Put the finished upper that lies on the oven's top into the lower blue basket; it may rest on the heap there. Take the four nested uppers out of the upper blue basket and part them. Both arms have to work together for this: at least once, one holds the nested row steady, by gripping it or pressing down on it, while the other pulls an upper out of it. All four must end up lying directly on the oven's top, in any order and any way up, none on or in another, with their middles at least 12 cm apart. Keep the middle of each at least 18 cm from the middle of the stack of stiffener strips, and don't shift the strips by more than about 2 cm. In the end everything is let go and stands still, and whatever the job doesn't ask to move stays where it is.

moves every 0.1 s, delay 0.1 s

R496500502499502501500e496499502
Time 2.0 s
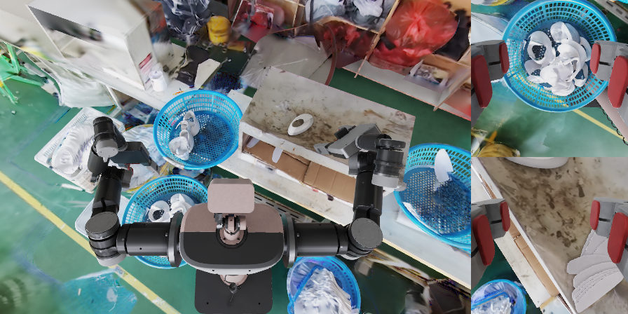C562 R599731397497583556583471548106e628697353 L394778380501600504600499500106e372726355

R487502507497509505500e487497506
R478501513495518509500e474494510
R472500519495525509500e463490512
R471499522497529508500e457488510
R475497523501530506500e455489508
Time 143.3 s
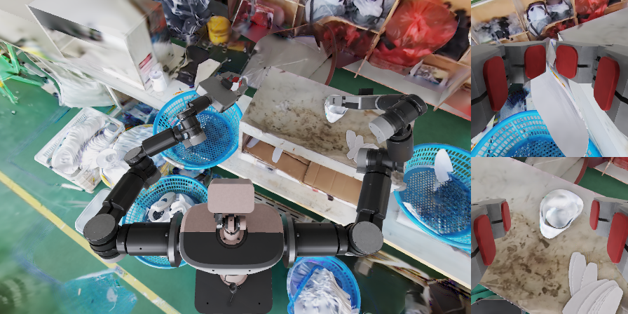C562 R614705428500574568600500500106e630686348 L507724474548539578574530440008e412708362

hold
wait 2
L520503496498502495500e509505499
L561508484493507484500e528513494
L587513472488509478500e541518489
L570513473489507482500e535513488
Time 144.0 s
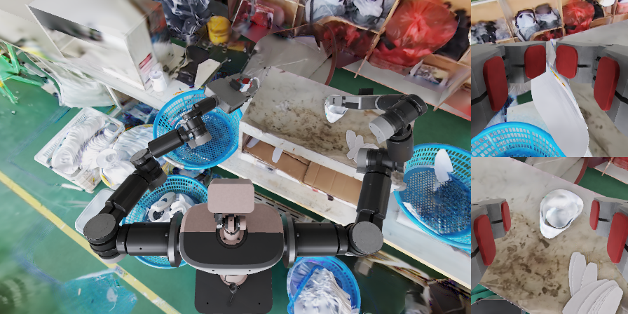C562 R614705428500574568600500500106e630686348 L519723471556536574573520435008e417710361

L530507487494503492500e515506494
L504502498
hold
hold
hold
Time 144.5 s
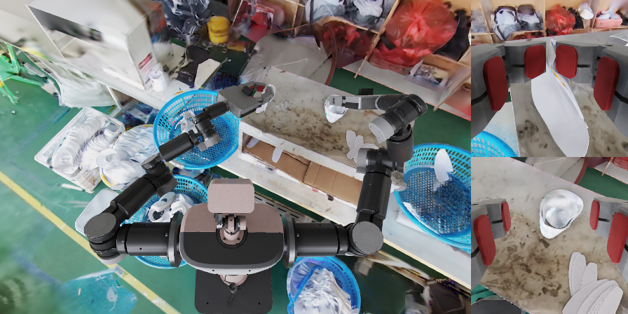C562 R614705428500574568600500500106e630686348 L537728465566535567571501429008e426713358

L503505503
L506509505
L504506503
L504507504
L505509506
L503507504
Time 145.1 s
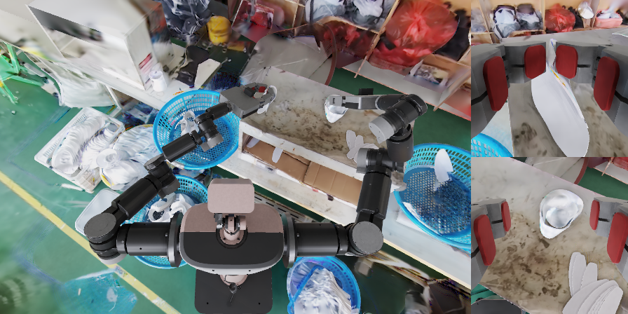C562 R614705428500574568600500500106e630686348 L539731467566534567571501429008e429712357

L501503501500500500540
L501500499500500500540
L500500500500500500513
hold
hold
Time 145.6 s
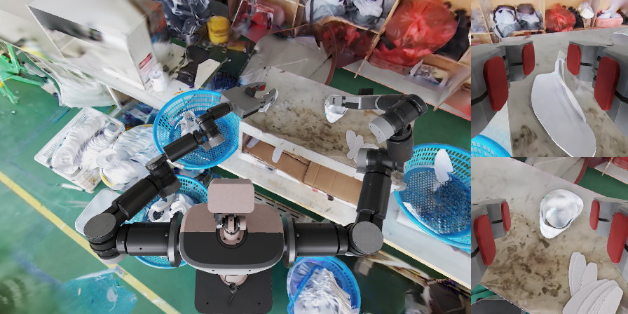C562 R614705428500574568600500500106e630686348 L540732468566534567571501429044e430711356

hold
hold
hold
hold
hold
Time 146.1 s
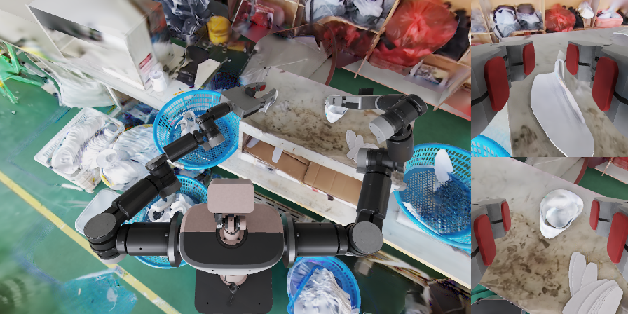C562 R614705428500574568600500500106e630686348 L540732468566534567571501429045e430711356

hold
hold
hold
hold
hold
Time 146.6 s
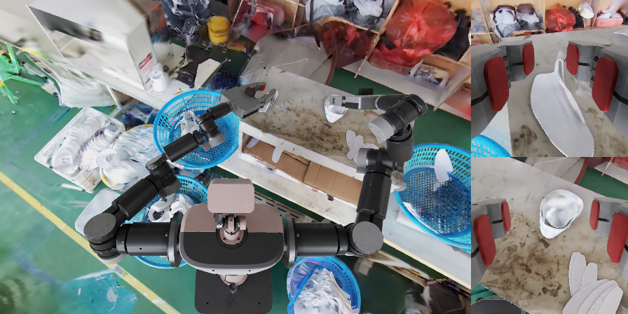C562 R614705428500574568600500500106e630686348 L540732468566534567571501429045e430711356

hold
hold
hold
hold
hold
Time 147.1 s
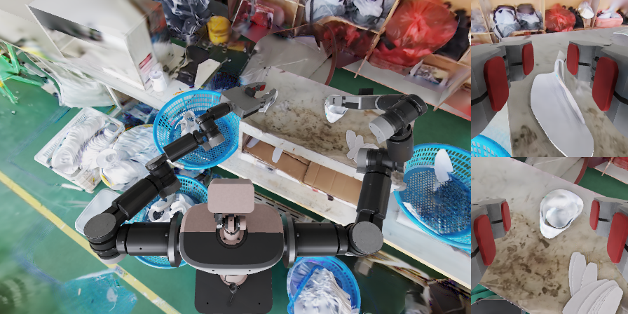C562 R614705428500574568600500500106e630686348 L540732468566534567571501429047e430711356

hold
hold
hold
hold
hold
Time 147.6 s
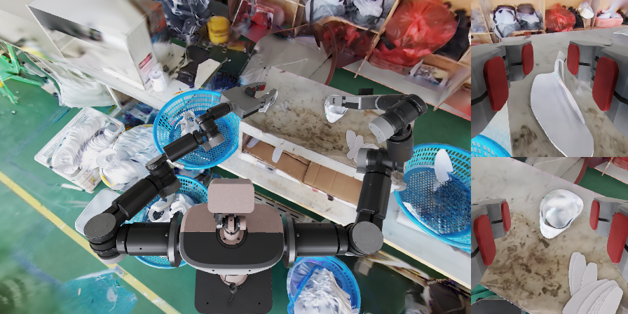C562 R614705428500574568600500500106e630686348 L540732468566534567571501429048e430711356

hold
hold
hold
hold
hold
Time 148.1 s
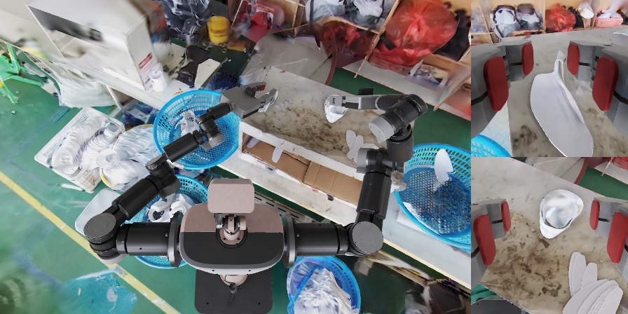C562 R614705428500574568600500500106e630686348 L540732468566534567571501429048e430711356

hold
hold
hold
hold
hold
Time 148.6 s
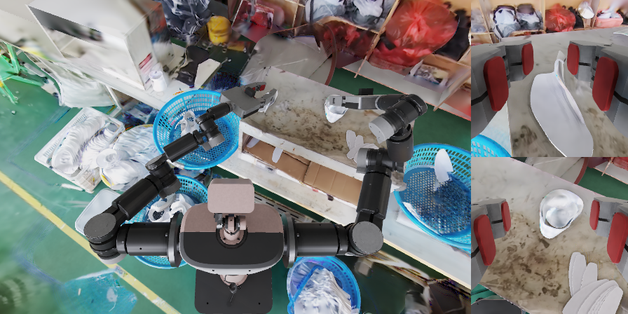C562 R614705428500574568600500500106e630686348 L540732468566534567571501429048e430711356

hold
hold
hold
hold
hold
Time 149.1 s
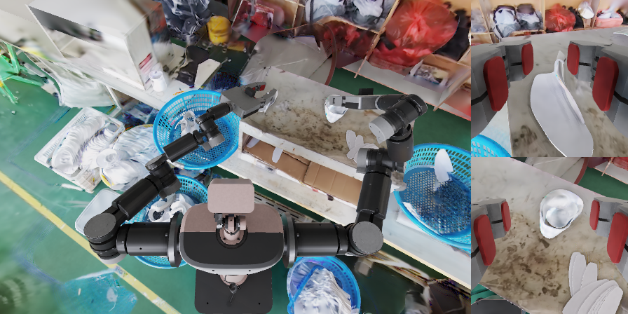C562 R614705428500574568600500500106e630686348 L540732468566534567571501429048e430711356

hold
hold
L498495498500500500507
L496489496500500500507
L496487496
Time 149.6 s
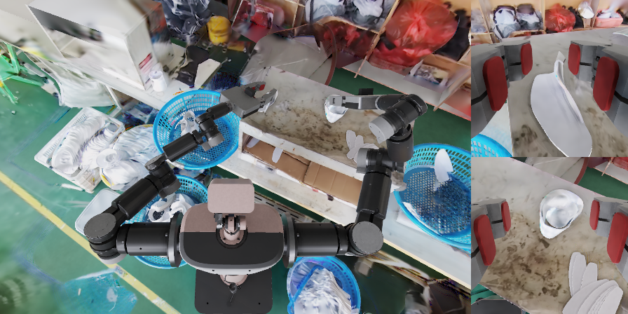C562 R614705428500574568600500500106e630686348 L539732467566534567571501429051e430712357

L496487496
L495488496
L497492498
L496494496500500500540
L493492493500500500540
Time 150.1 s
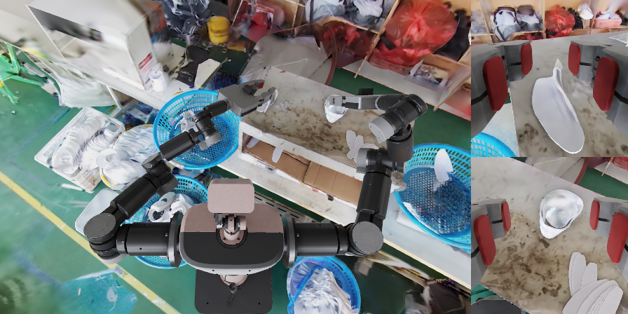C562 R614705428500574568600500500106e630686348 L537726465566535567571501429065e427712358

L492492493500500500527
L493491493500500500516
L492491493500500500506e496508501
L494493494e498508500
L498497497
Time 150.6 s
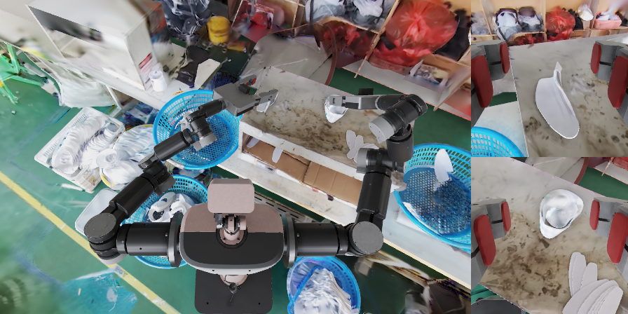C562 R614705428500574568600500500106e630686348 L533720461566534567571501429106e423714359

hold
hold
hold
L485503510497496497500e495503502
L450508531489487491500e483508505
L424512543484480486500e475510506
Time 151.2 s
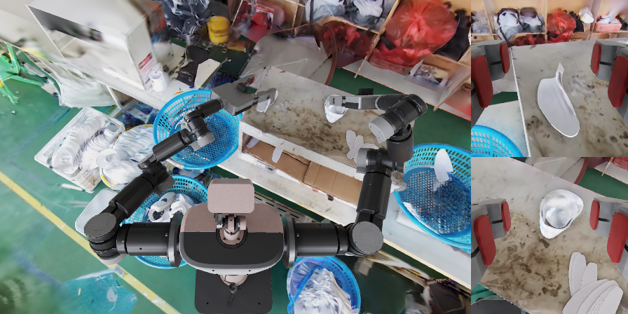C562 R614705428500574568600500500106e630686348 L527720464564534568574495433106e421715360

L437509533488483489500e478509504
L472505514496493496500e490504502
L495500503
hold
hold
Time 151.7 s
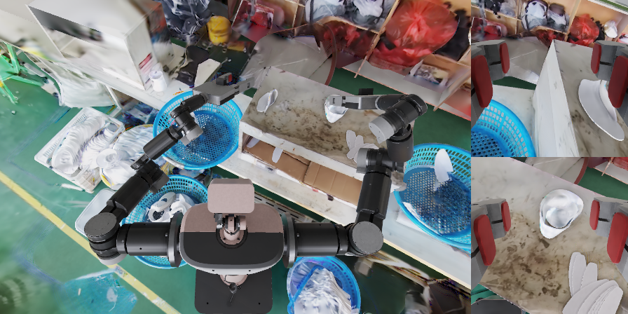C562 R614705428500574568600500500106e630686348 L507724475555537575583477450106e413719361

hold
L490512506499498500500e496505500
L464545522498494502500e485520500
L433586535496489505500e472538497
L411624532494487508500e461551491
L403647514493489511500e454557483
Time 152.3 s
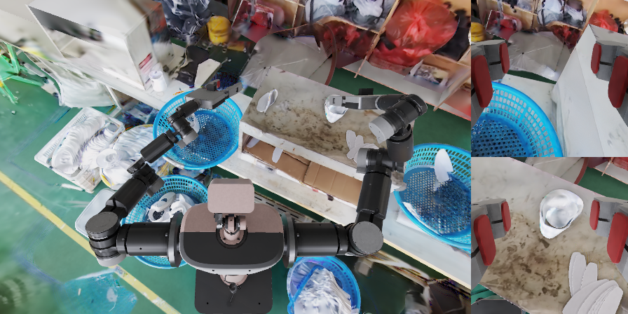C562 R614705428500574568600500500106e630686348 L488748485545541579589479460106e406729360

L444589501496494507500e473533487
L449590488495496507500e474530483
L438614474494498510500e465537475
L440615463492499511500e467532474
L465571471494501507500e480519482
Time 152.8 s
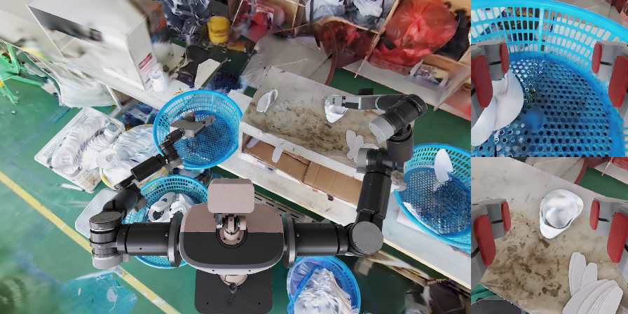C562 R614705428500574568600500500106e630686348 L451810480528557577595491471106e388749351

L487527488497501503500e493507493
L498504498
hold
hold
hold
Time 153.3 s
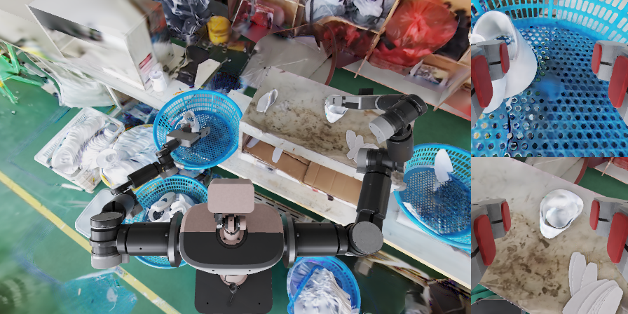C562 R614705428500574568600500500106e630686348 L445822475527561575595494471106e385754347

hold
L501505503
L502510507
L504511508
L503510508e518505499
L501509505e515505498
L503509505
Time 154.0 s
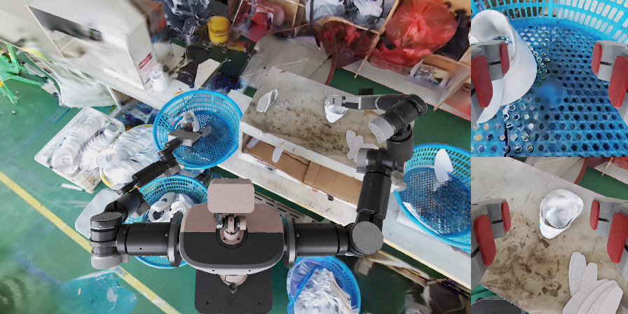C562 R614705428500574568600500500106e630686348 L447826479527560575595494470106e391754348

L503510507
L503511507
L503506505
L501506502
L501509502
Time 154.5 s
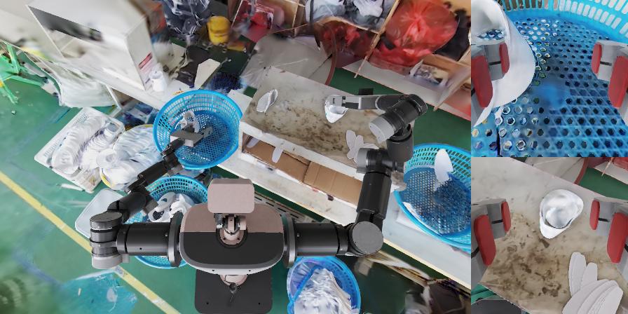C562 R614705428500574568600500500106e630686348 L448832481527561575595494470106e397754349

L501510502
L501509502
L500504497
L501500492
L500503489
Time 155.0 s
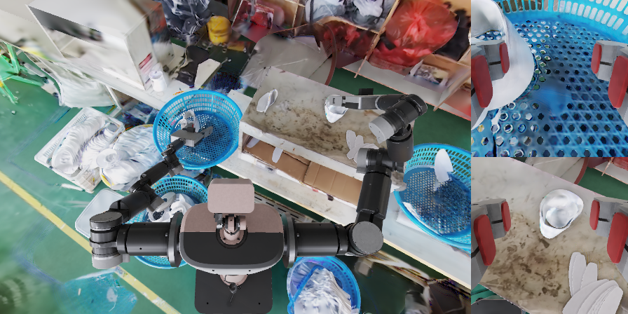C562 R614705428500574568600500500106e630686348 L448833482527560575595494470106e402753349

L500501492
L499502493
L499501493
L499501493
L500500494
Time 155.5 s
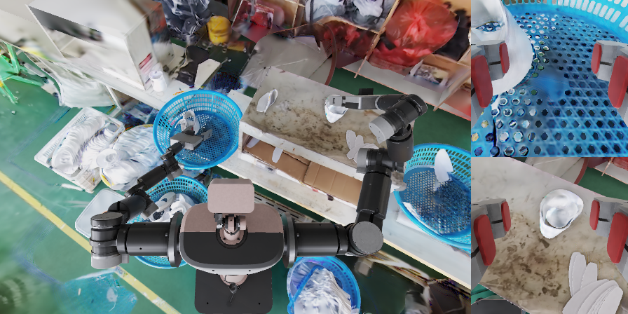C562 R614705428500574568600500500106e630686348 L448834478527560575595495470106e396758346

L500501495
L500501496
L499500497
L499500497
L500501496
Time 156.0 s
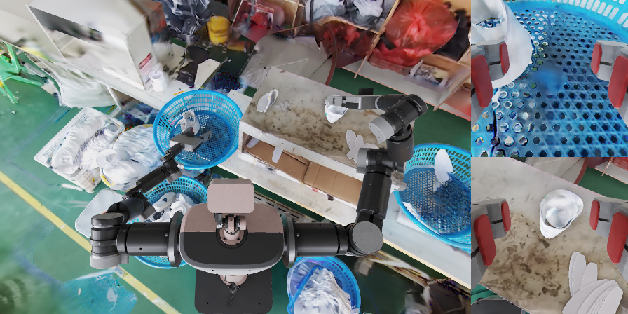C562 R614705428500574568600500500106e630686348 L447834476527560575595495470106e394760344

L500501497
L500501497
L500500497
L500500497
L499501498
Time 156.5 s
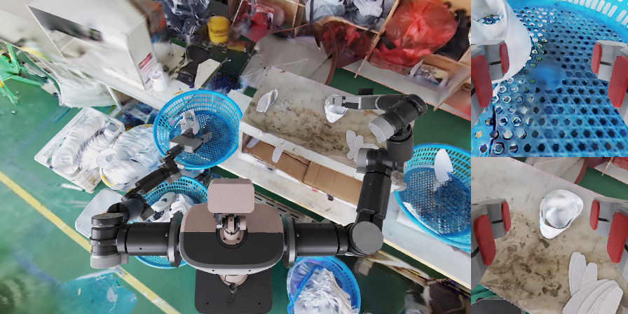C562 R614705428500574568600500500106e630686348 L447834474527560575595494470106e393761343

L499501498
L500500497
L500500497
L500501498
L500501498
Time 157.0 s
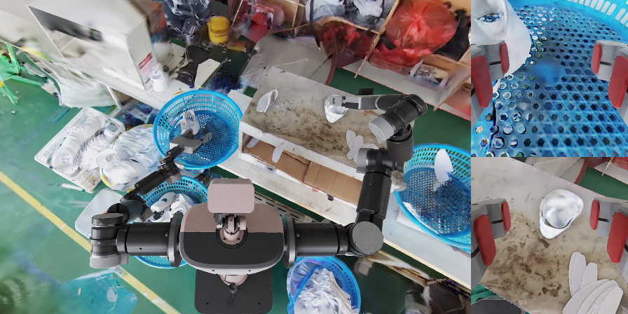C562 R614705428500574568600500500106e630686348 L447835473527560575595494470106e392762342

L500500498
L499500498
hold
hold
hold
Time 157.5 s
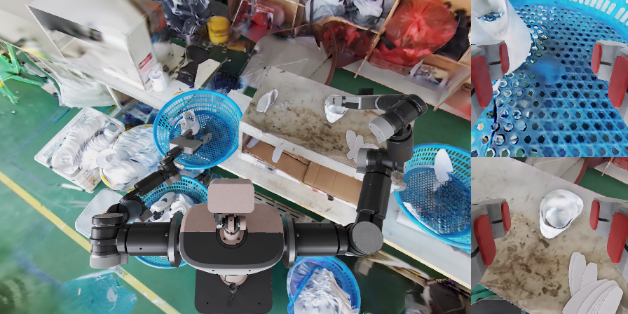C562 R614705428500574568600500500106e630686348 L447835472527560575595494470106e391762341

hold
L500494499
L500488498
L501487499
L500486499
L500490499
L497492501501499500500
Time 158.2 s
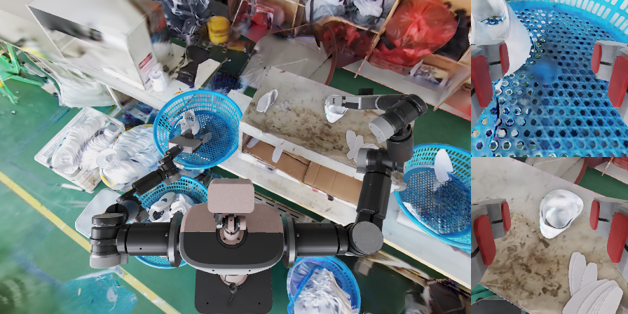C562 R614705428500574568600500500106e630686348 L447830470527561575595494471106e388761341

L493490502
L492489502501498501500
L492488503
L495492501
L492496503500498500500
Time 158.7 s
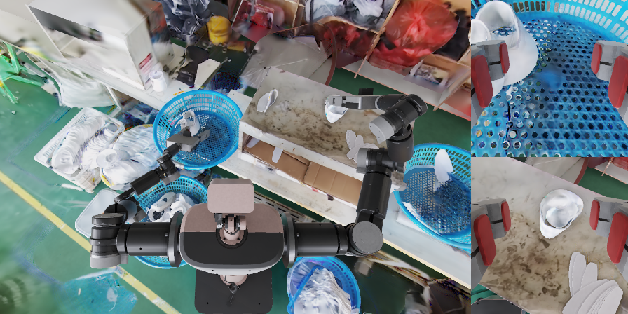C562 R614705428500574568600500500106e630686348 L444825471525560576596495473106e386761341

L488498505501497501500
L488498505501497501500
L489499504500497500500
L490498504501498501500
L491498504501498501500
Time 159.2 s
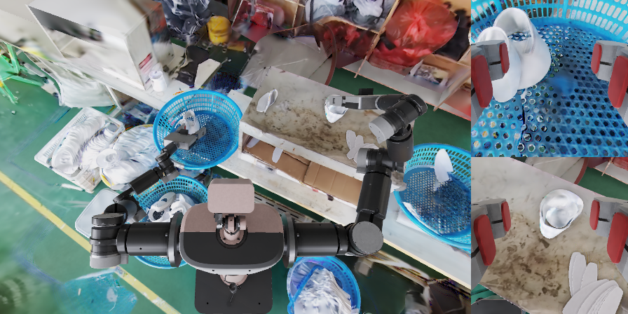C562 R614705428500574568600500500106e630686348 L438823474521559578597496477106e385761341

L493500503
L493499503500498500500
L494499502e504503498
L494499502501498500500
L494499502
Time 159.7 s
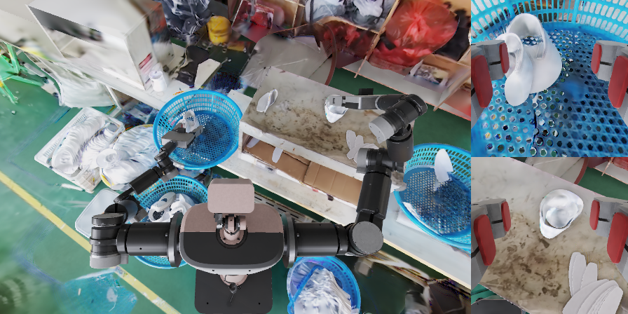C562 R614705428500574568600500500106e630686348 L434821476517558580598497481106e386761341

L496500502
L495500502500499501500
L496499502
L497499501
L496500501500499500500
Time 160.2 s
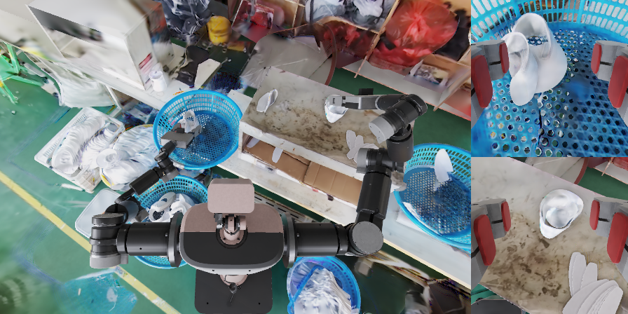C562 R614705428500574568600500500106e630686348 L432822476516558580598498482106e386762341

L497500501
L498499501
L497499501501499500500
L497500501
L498501501
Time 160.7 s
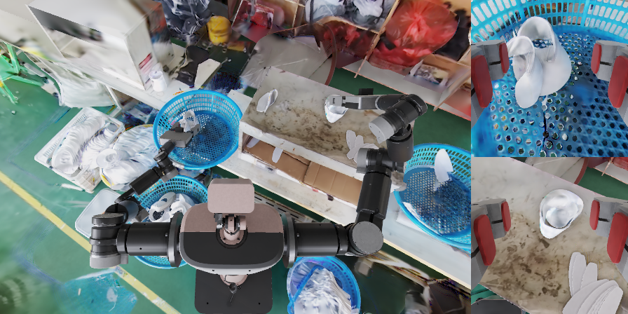C562 R614705428500574568600500500106e630686348 L430821477514557581599498484106e386762341

L498500501
L498499501500499501500
L498499501
L498500501
L498500501
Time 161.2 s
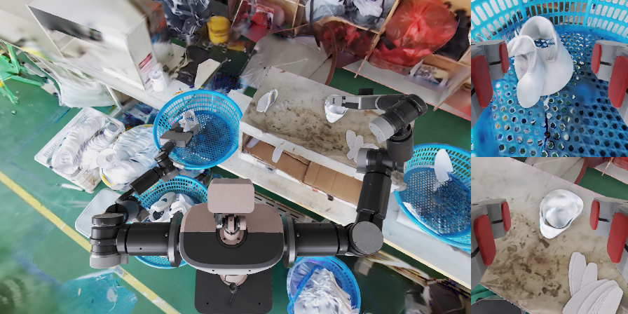C562 R614705428500574568600500500106e630686348 L429821478513557581599499484106e387762341

L498500501
L498500501
L498499500
hold
hold
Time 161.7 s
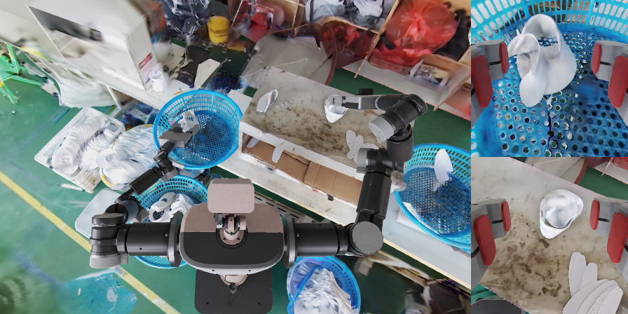C562 R614705428500574568600500500106e630686348 L428822478513558581599499485106e386762341

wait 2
L502505503
L503510506500502500500
L502512507500503499500
L502510507
L502509506500502500500
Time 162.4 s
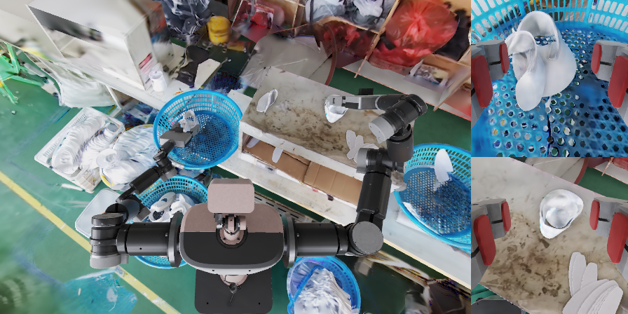C562 R614705428500574568600500500106e630686348 L429826480516557580598498482106e388761342

L502505504
L501504503
L502506504500501500500
L502506504500502499500
L501505504
